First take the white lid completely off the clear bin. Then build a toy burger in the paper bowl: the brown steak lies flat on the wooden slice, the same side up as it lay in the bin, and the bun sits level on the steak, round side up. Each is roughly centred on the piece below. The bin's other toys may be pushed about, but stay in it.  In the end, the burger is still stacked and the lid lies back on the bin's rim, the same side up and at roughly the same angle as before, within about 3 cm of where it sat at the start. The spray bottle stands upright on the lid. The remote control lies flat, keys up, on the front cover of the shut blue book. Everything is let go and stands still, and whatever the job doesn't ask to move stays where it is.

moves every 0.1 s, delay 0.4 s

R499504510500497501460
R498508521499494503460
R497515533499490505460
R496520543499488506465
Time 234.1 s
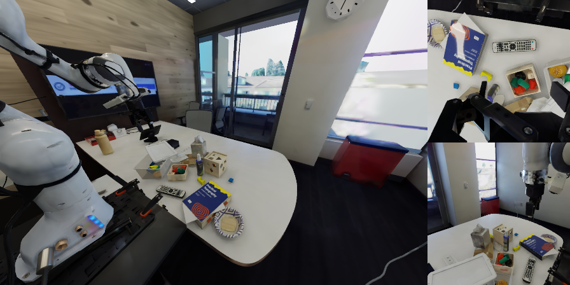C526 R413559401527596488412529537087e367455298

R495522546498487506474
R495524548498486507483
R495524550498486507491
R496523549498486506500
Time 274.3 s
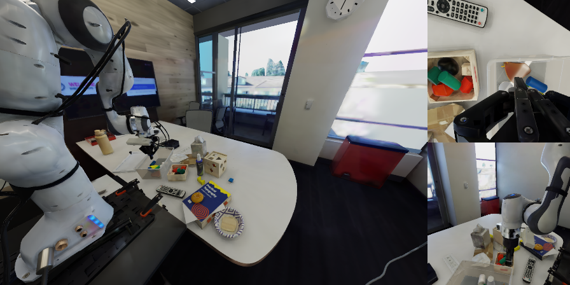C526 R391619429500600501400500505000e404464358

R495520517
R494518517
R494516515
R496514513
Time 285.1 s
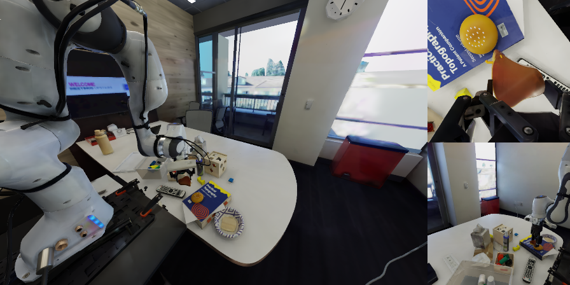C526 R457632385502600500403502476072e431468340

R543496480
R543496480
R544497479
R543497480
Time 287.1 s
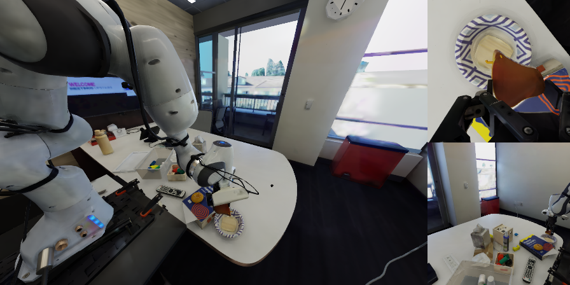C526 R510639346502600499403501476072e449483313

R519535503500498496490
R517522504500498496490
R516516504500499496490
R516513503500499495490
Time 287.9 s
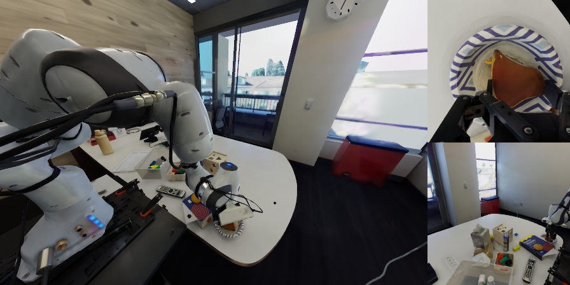C526 R515660343501600499403501476072e459500315

R510509502500499497490
R507508502
R505506502
R503504502501500499490
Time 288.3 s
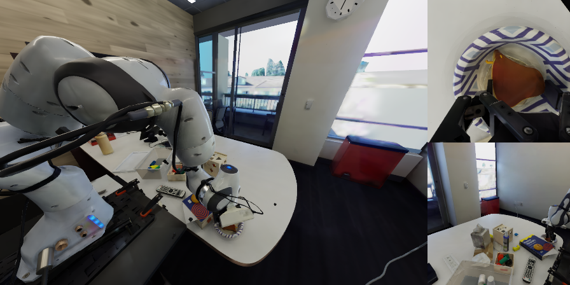C526 R516663343502600500403502476072e460503315

R501503502
R501503502
R501503502
R501503502
R501503502
R501503502
R501503502
R501503502
R501503502
R501503502
R501503502
R501503502
R501503502
R501503502
R498498502
R495493501501500501490
R494493504
R494493507500500500490
R494493507
R494494506
R495494505500500500514
R495494504500500500507
R496494504500500500507
R498493504
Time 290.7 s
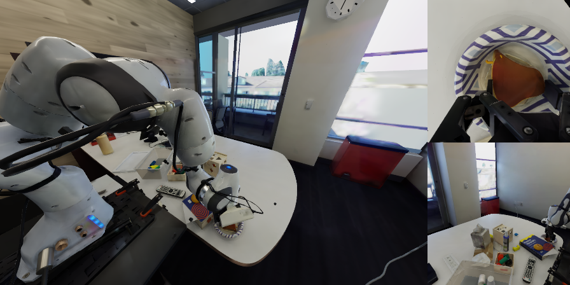C526 R516663344503600500403503476072e460503316

R500484503
R501475500502500500500
R498463502501503500500
R494453504500505500500
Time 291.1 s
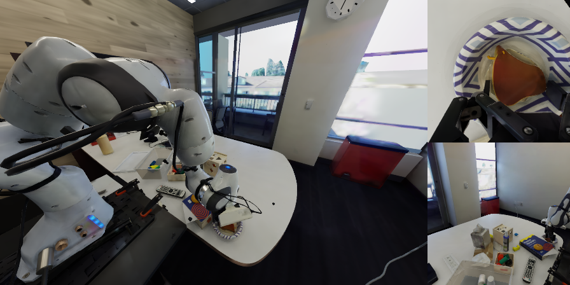C526 R514663344502600500403502475079e460503316

R482454509499509500500
R470458514499512500500
R467467514498511500500
R464473518499511500508
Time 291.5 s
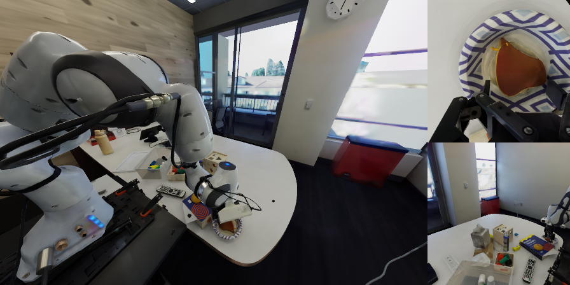C526 R515660346502600501403503476079e460501316

R464477519499511500508
R466479518499511500507
R466479518499512500500
R466479519500512499500
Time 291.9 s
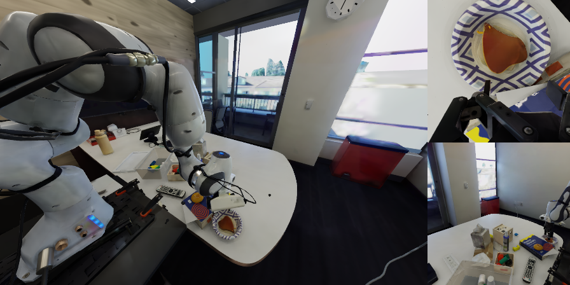C526 R508650352503600501401503486080e454490320

R468480519500511499500
R466480519500511499500
R468480519499511499500
R470481518499510499500
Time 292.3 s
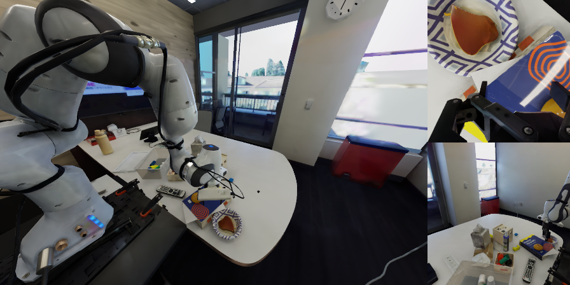C526 R498647358501600500400501496087e451485326

R480483512499508499500
R484484510500507499500
R488486507500506499500
R490487506500506499500
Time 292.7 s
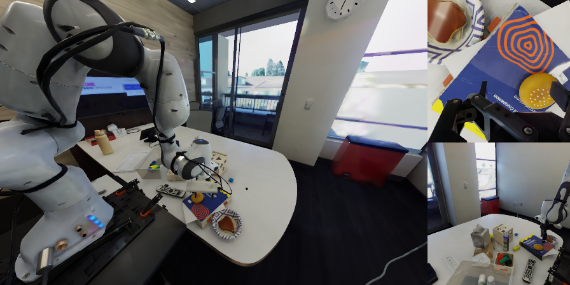C526 R485644367501600500400501508087e446480333

R491488506500505499500
R495489504500503499500
R497490503500503498500
R498490503500503498500
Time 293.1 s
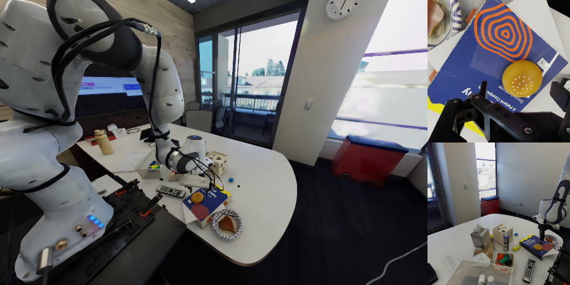C526 R479641371500600500401500514087e442477337

R498490503500503499500
R499490503
R502492502
R504493502
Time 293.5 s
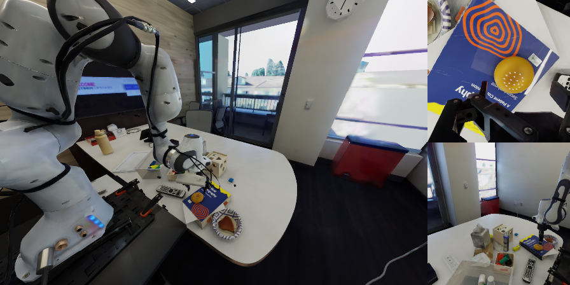C526 R476641373500600500402500518087e440476338

R505495502500500499500
R506496502
R506496502
R506496502
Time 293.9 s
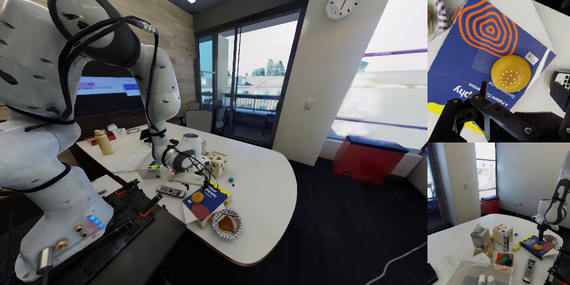C526 R474640374500600500402500519087e440476339

R506496502
R506496502
R506496502
R505497501
R503498500
R502499499
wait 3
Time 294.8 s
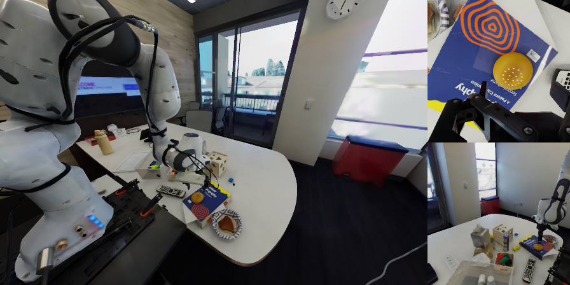C526 R476639375501600501402501520087e439476339

hold
hold
hold
hold
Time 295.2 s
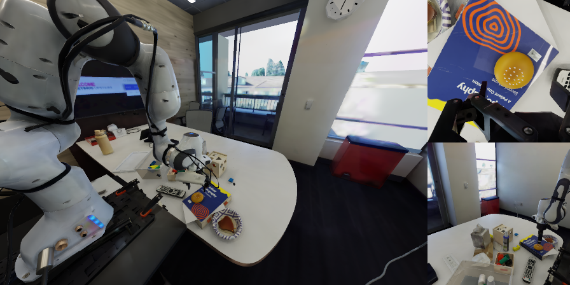C526 R476639375501600501402501520087e439475339

R501510501
R504519503
R503531504
R502542505501500500500
R501546505
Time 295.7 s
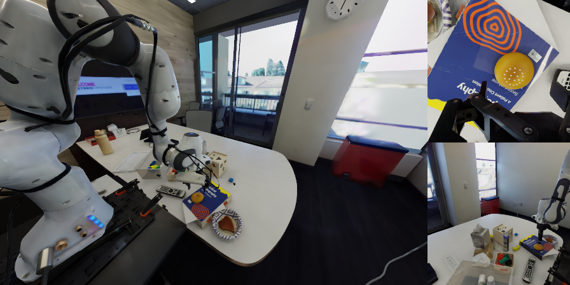C526 R476639374501600500402501519087e439476340

R500547505
R501540505
R501532505
R502522506502502499460
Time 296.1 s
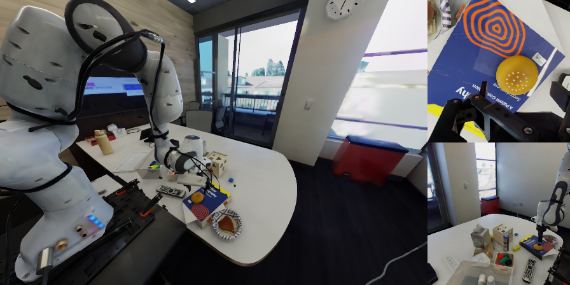C526 R477645374501600499402501518087e441479343

R501514505502502499460
R500509505502502499460
R499507505502502499460
R499507504502502500460
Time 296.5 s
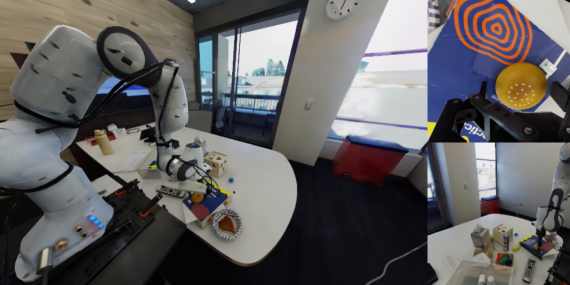C526 R476654374501600499401501517086e446487348

R499507504502502500460
R494494501502502501460
R488481498502501503490
R492468495501499503490
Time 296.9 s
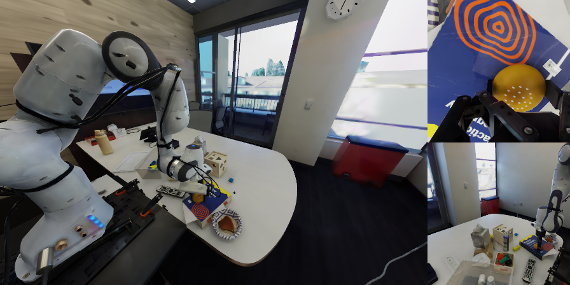C526 R477655374501600499401501517073e446488349

R496456490501497502490
R513461481499495501490
R526471475499494500490
R522482477499494500490
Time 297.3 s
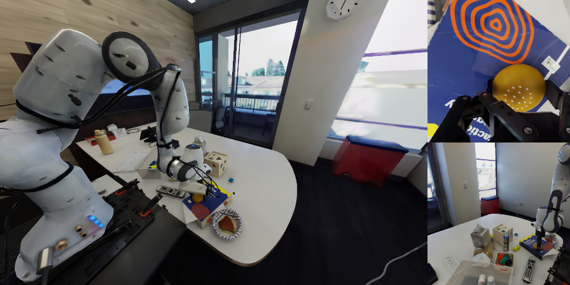C526 R476655375501600500402501519073e446488348

R524492475499494501490
R526498473499493502490
R528500473499493502490
R532503471500493502490
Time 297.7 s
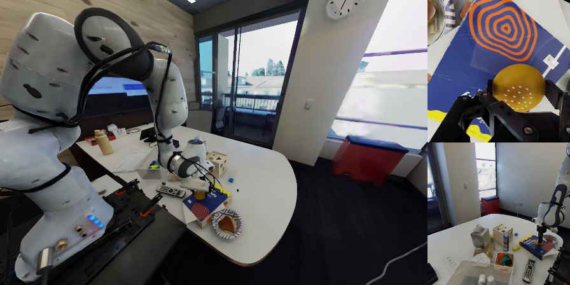C526 R481647372501600501402501518073e445482340

R534505470500493501490
R533505472500493501490
R533506472500493502490
R534506472500493502490
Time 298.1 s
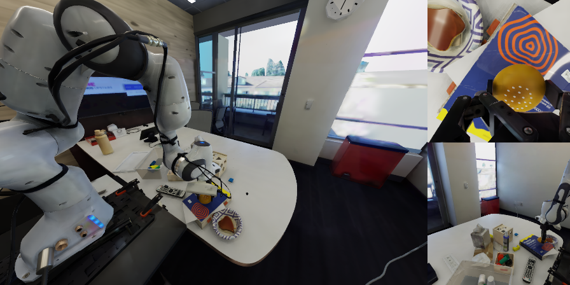C526 R489646364501600501401501515073e447483333

R533506474501493502490
R534508473501493501490
R535511473501493501490
R532512475501493502490
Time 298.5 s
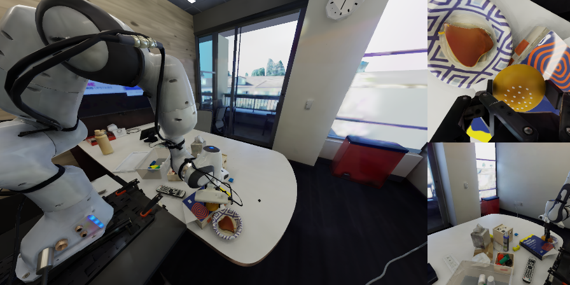C526 R499648355501600500401501512073e451486325

R529517477500493501490
R525519480500493500490
R518518485500493500490
R511519492499495500490
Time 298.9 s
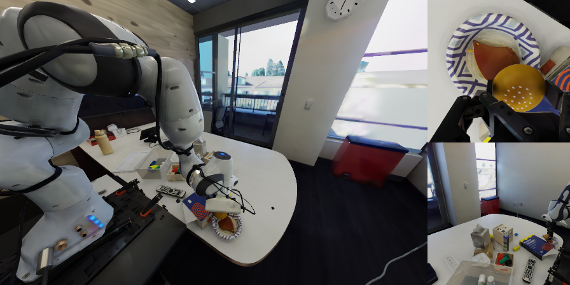C526 R509650346501600501400501508073e454490319

R507519496499496500490
R505517499498497499490
R505515500498497499490
R504512500
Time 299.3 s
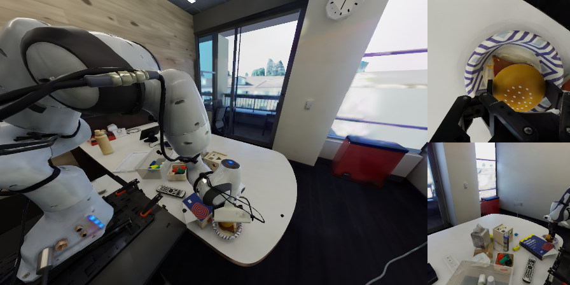C526 R516655341501600501400501504073e457496315

R504510500
R503504499
R501502498500499500490
R498500498
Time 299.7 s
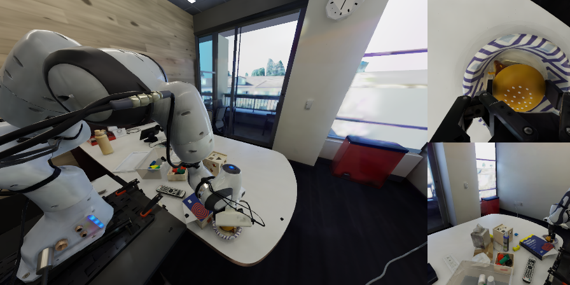C526 R516660340501600500400501503073e459500316

R496499498501499501490
R496499498
R496499498
R496499498
R496499498
R496499499
R496499499
R497499499
R498499500
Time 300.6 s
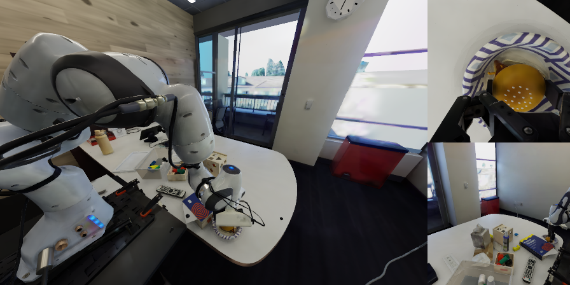C526 R516661341501600500400501502073e460501316

hold
hold
hold
hold
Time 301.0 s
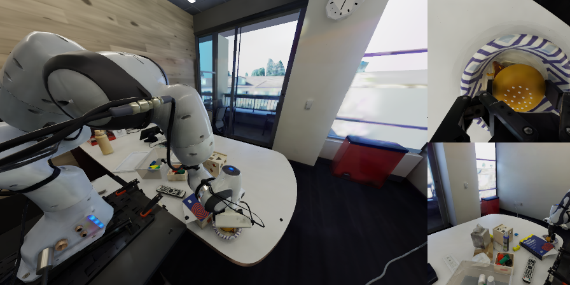C526 R516661340500600501400500502073e460501314

hold
R500499499500500500514
R500499499500501500510
R500499499500501500510
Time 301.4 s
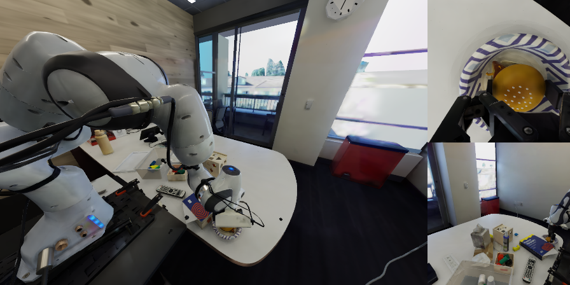C526 R515661340500600501400500501073e460501314

R501498500500501500506
R498487500
R494475500501501501500
R492458502
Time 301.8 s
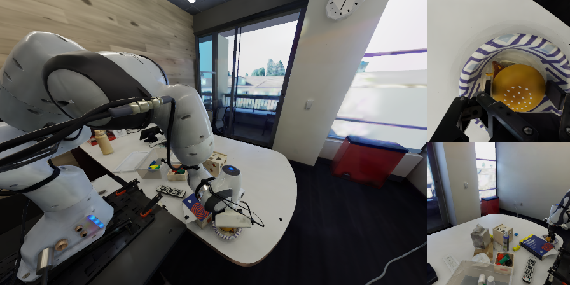C526 R515661340500600501400500501080e460501314

R491444502501500502500
R483446511
R475453519500501501500
R468462527
